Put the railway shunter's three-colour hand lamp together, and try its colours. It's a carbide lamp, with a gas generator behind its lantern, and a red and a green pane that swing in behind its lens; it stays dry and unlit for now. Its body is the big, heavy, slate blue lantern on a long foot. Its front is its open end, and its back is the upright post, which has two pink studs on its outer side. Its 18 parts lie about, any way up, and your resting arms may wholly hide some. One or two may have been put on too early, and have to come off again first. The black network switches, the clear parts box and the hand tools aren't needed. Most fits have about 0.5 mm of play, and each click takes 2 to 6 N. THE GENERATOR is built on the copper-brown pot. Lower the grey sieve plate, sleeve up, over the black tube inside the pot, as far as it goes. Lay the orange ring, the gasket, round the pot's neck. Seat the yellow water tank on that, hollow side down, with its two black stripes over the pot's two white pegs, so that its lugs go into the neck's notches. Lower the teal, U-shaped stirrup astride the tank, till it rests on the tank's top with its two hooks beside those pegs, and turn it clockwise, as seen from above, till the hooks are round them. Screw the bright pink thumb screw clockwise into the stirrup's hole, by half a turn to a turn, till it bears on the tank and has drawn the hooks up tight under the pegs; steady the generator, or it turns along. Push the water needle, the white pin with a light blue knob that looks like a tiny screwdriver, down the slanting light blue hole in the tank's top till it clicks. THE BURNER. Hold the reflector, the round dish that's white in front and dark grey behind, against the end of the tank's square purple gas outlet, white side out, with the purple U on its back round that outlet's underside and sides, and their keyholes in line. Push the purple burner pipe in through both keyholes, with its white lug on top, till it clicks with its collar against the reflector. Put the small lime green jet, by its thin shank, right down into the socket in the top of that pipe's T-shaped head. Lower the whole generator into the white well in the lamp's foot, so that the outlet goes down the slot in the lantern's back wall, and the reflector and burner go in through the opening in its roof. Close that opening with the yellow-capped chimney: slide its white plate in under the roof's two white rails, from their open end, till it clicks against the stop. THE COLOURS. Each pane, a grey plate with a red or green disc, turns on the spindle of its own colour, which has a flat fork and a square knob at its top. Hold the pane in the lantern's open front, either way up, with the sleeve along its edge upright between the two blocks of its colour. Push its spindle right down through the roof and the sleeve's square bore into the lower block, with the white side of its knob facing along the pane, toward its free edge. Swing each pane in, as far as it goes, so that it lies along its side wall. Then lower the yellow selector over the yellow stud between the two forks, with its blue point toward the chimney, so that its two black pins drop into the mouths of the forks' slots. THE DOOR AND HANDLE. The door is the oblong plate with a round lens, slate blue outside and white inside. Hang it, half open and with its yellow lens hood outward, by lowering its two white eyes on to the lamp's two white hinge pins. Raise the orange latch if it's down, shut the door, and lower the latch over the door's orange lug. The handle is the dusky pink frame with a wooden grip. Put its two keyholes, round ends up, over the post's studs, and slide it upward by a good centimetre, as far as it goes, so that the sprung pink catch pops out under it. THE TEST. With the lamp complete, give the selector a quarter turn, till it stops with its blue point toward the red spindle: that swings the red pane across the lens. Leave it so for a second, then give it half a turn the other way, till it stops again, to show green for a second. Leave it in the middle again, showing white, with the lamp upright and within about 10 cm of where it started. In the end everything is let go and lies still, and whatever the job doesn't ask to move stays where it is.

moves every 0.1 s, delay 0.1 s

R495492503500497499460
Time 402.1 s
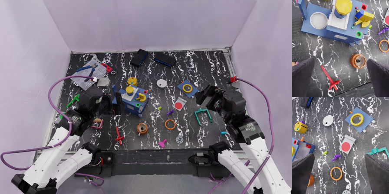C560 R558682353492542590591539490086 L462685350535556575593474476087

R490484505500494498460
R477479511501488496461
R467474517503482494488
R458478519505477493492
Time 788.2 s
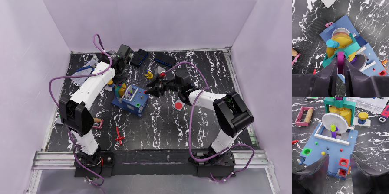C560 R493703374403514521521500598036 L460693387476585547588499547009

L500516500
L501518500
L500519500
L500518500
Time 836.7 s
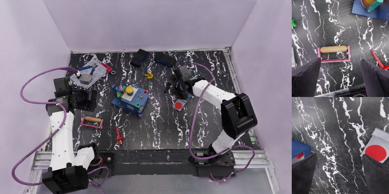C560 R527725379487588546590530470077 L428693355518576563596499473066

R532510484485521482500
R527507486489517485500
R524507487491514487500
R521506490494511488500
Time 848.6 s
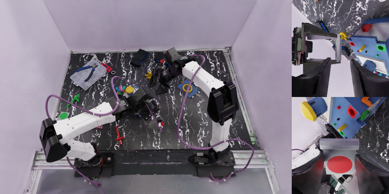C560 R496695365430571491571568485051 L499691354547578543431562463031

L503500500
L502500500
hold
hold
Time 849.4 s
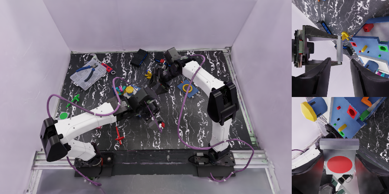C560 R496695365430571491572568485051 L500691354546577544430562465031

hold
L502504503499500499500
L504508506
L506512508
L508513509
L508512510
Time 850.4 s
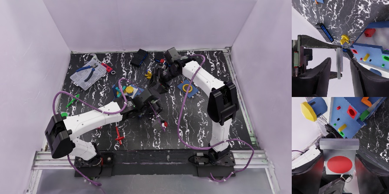C560 R496695365430571491572568485051 L503697357545578544429561466031

L504505504
L505507505
L504508505
L503506504
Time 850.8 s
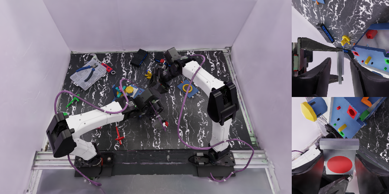C560 R496695365430571491572568485051 L504698358545577545429562466031

L501502503
L501501502498501498500
hold
hold
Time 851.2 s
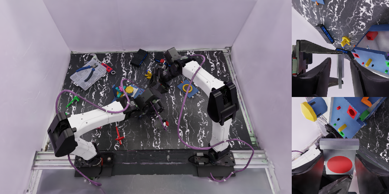C560 R496695365430571491572568485051 L505700359545577545429562466031

hold
hold
L500500500499500499469
L500500499499500500469
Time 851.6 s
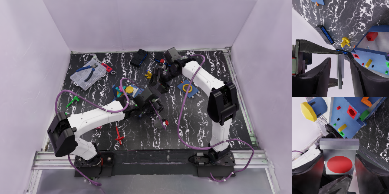C560 R496695365430571491572568485051 L505700359546577543429562465031

L500500499499500500480
hold
hold
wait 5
R500500500500500501527
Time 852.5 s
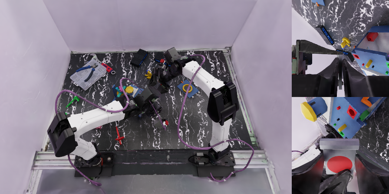C560 R496695365430571491572568485051 L505700359547577543430562466005

R500500500500500501527
R500500500500500501526
L500498501
L500496503
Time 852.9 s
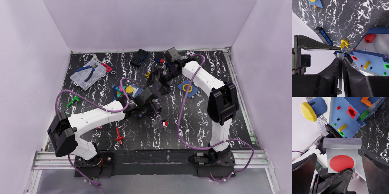C560 R496695365430571491572568485077 L505701358547578541429561465005

L500495503
L500495503
R509493501 L500495503
R517486503 L500495503
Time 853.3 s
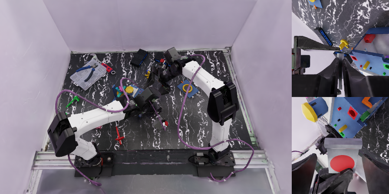C560 R496695366430571492571568485077 L505701358546579541429561465005

R523480502 L501495503
R527474503500500500500 L501496502
R521479500 L500498501
R513485495
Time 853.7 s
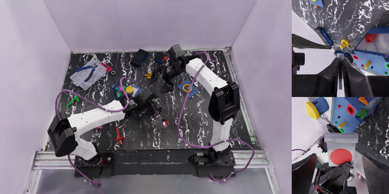C560 R501691368430571493571568483077 L505700359547578541429561465005

R507490493501497500500
R505490494501497500500
R503490495502497500500
R503490496502498501500
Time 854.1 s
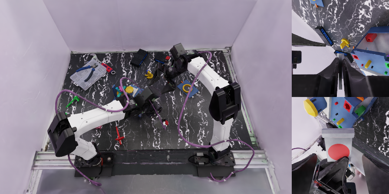C560 R503691367431571491572567482077 L505700359547578542429561465005

R502492497
R502495497
R502496498
R501498500
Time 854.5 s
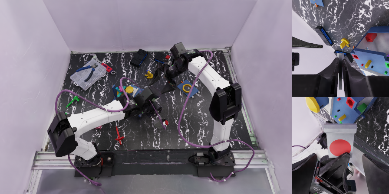C560 R503689366430571491571568485077 L505700359547578542429561465005

hold
hold
hold
hold
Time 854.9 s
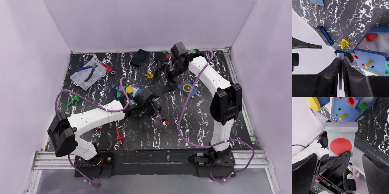C560 R503688366430571491571568485077 L505700359547578542429562465005

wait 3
R500501501500500499460 L496487500497496494496
R500501501500500500460 L493474501494493489496
R500501501500500500460 L488467502491489484496
R500501500500500499479 L485463502489487481496
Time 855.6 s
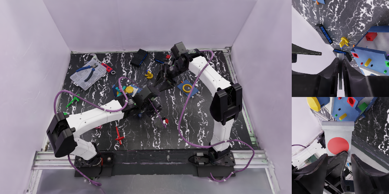C560 R503688366430571491571568485037 L504698360548576543434564461005

R500501501500500499484 L485467501487486479496
R500501500500500500493 L483473499485486480496
L482479499484486481496
R500502500 L481480499484486481496
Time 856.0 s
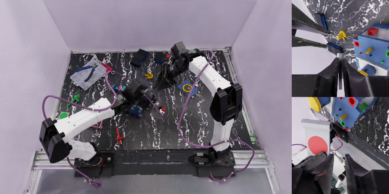C560 R503688366430571491571569485019 L498689362555570545455570445005

R500502500 L480481498484486481496
R500502500 L480481498484485481496
R500502500 L479482497484485482496
L478484497484485483496
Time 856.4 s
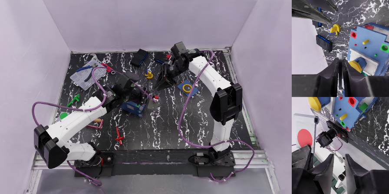C560 R503688366430571491571569485019 L492685364557567547475569432005

R500502500 L476485496484484483496
L475486496484484483496
R490497490501493500500 L476487495485484484496
R480492479503485501500 L477488495486484485496
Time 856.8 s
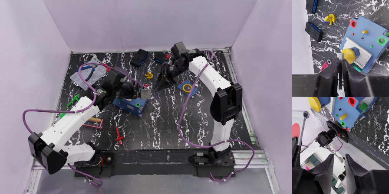C560 R503688366430571491571569485019 L483682365558565550499561421005

R479491479503485501500 L485490494489489488496
R471496471503480501500 L483490493489489488496
R469503466502478501500 L481490494488487487496
R477506474501482500500 L485491494490490489496
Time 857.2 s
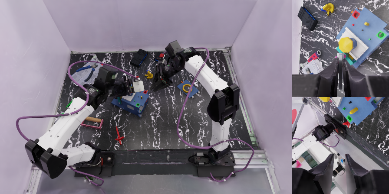C560 R499685362430571487571570497019 L476681366556564553519552417005

R475508471503480500500 L483491494490489489496
R476508470504479500500 L481492492489488489496
R472509466507476501500 L475493492488484488496
R470512461508473501500 L470492492488481487496
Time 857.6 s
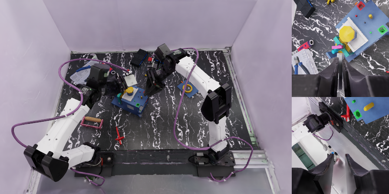C560 R492687353434571476570570515019 L467680366552564556539541418005

R473516462508473500500 L472493489488481487496
R476518466509474500500 L472495488488481487496
R480520469511474500500 L472497487488481487496
R483522470512475500500 L472499486488481488496
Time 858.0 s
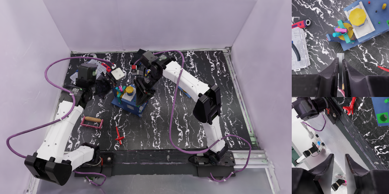C560 R484690342440572465561570538019 L455679366544565562561529427005

R486522472513475500500 L473501485488481488496
R487523475514475500500 L474503484488481489496
R488524478514475500500 L473506482488480489496
R490525480515475500500 L473508481488480490496
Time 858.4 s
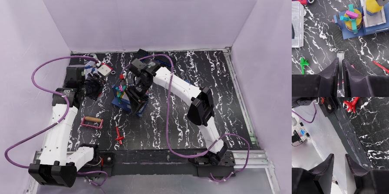C560 R480695333447575460548565559019 L444680364534567566580517442005

R492525481515475499500 L473513479488480490496
R494524483514476499500 L476517479488482491496
R496519488512481499500 L484518482489487492496
R499516492509485499500 L492522484490491493496
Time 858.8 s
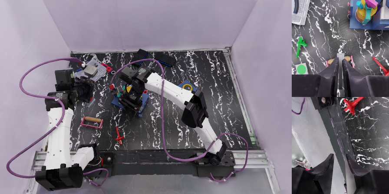C560 R478702328455579458531558576019 L433682361522570568592508462005

R501514494508488499500 L497522487492495494496
R500512496507490499500 L499522488493496495496
R500511495506491498500 L499518491495497496496
R499511494505492498500 L500514494496498496496
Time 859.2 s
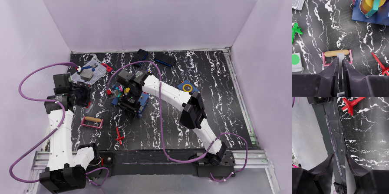C560 R478704328458581459522553582019 L429687358519573566595503469005

R499511495504493497500 L499512496497498497496
R500510495503494497500 L499510498498498497496
R500510495503495497500 L499509498498499498496
R500509495503495497500 L499509499499499498496
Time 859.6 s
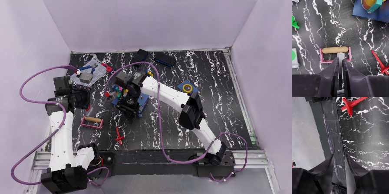C560 R478706327460582459517550585019 L428691356517575564596501473005

R500508495503495498500 L499507500
R501508495502496497500 L500505500
R501508496502497497500 L502502501
R501507497501498497500 L503501502
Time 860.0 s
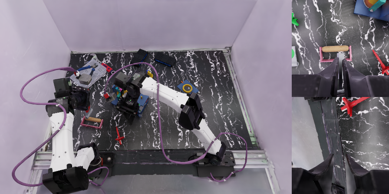C560 R478706327461583459514549586019 L427693355516575564597500475005

R501507496501498497500 L503501501
R501506496501498497500 L503502501
R500504497 L503502501
R500502499 L503502501
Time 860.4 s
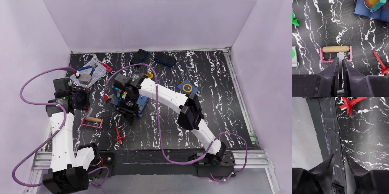C560 R478708326463584459514548586019 L427693355516575564597501475005

L503501501
R501499502 L502501501
R500498501
hold
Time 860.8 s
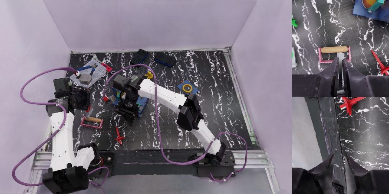C560 R478708326464584460514548587019 L428693355518575564597499474005

hold
hold
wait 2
R499505498503494501500
R497510494507487502500
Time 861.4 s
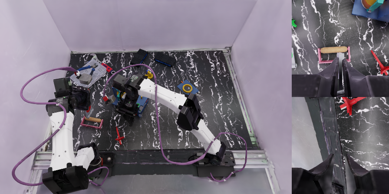C560 R478708326464584460513547587019 L428693356518575563596499474005

R495514492511480503500
R494517489513476503500
R494518489513475503500
R496518492513475503500
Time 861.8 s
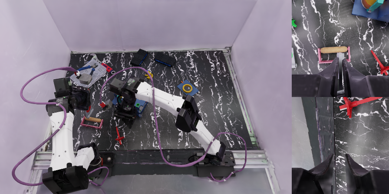C560 R477711325468586461500541591019 L428693356518575563596499474005

R497517496514475503500
R497516498514474503500
R496515498514474503500
R496514497514473503500
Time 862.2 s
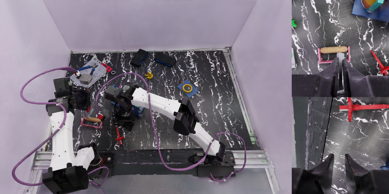C560 R477716324474590465474528592019 L428693356518575563596499474005

R497514498513474502500
R497513498513473502500
R496512499513473501500
R496512499513473501500
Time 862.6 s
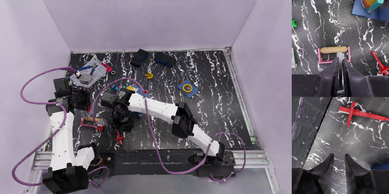C560 R475720324480593471451516586019 L428693356518575563596499474005

R496511498513473501500
R497510498512473501500
R497510498512473501500
R497511498512473500500
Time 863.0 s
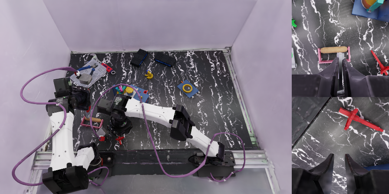C560 R473722325484596477431506572019 L428693356518575563596499474005

R497511498512473500500
R497512497511473499500
R496513496511472499500
R495513496511472499500
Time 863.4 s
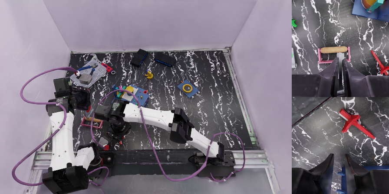C560 R471722326487598483416498555019 L428693356518575563596499474005

R495513496511472499500
R495513495511472498500
R495512494511472498500
R494511494511472498500
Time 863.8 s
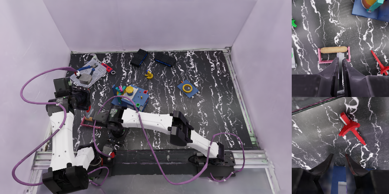C560 R468723326490599489405494531019 L428693356518575563596499474005

R495513493510472498500
R495513492510472498500
R495514491510472498500
R494511491510472499500
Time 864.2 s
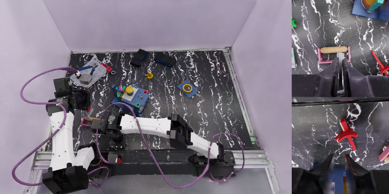C560 R465726324494600496400494501018 L428693356518575563596499474005

R495506493508479500500
R497505495506484500500
R498503498505489501500
R500504498504491500500
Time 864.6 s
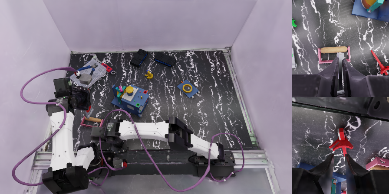C560 R462729322496600499402496481018 L428693356518575563596499474005

R501504497504491500500
R500503495504491501500
R501504495504491501500
R501499496503494501500
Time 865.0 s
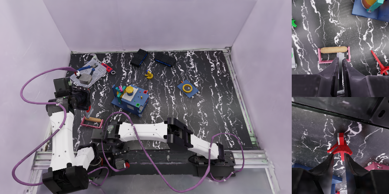C560 R462732322497600501404498473018 L428693356518575563596499474005

R499493498503496502500
R499490499502498503500
R500490499502498503500
R500490499502499502500
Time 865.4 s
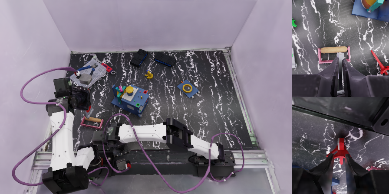C560 R461734321498600502405498470019 L428693356518575563596499474005

R501490499
R501489499
R501491499
R502494500
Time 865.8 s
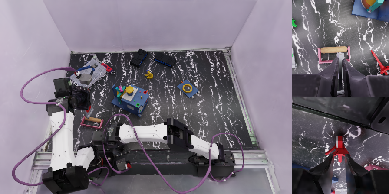C560 R461732321496600503405497469019 L428693356518575563596499474005

R502500500
R503504500
R502505500
R502505500
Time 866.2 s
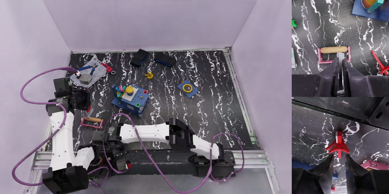C560 R461730321494600504405496468019 L428693356518575563596499474005

R501504500
R500504500
R500504500
R500504500
R500503500
R500503500
R500509501
R501515502
R501521502
R501522502500501499500
R497518503
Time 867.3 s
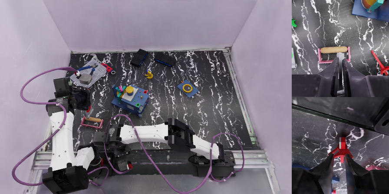C560 R462733321497600503405498468019 L428693356518575563596499474005

R496514503
R498515503
R499516503
R500517503
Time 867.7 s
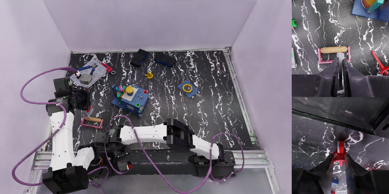C560 R461736321496600503405497468018 L428693356518575563596499474005

R499517503
R500517504
R500515504
R500511503
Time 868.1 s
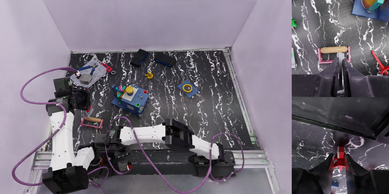C560 R461739321496600503405497468018 L428693356518575563596499474005

R500509503
R500508504
R501508504
R501508503
